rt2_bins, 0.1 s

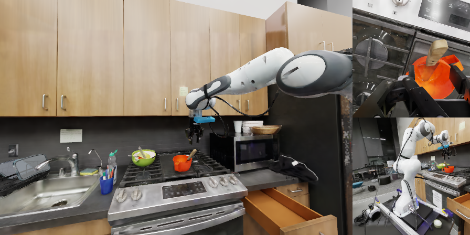R 696 -70 457, 11 -5 -99, 17 99 -3, 53. Camera 173 474 605, 80 -60 3, -60 -80 -1

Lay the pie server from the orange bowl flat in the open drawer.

0 128 128 128 128 128 128 104
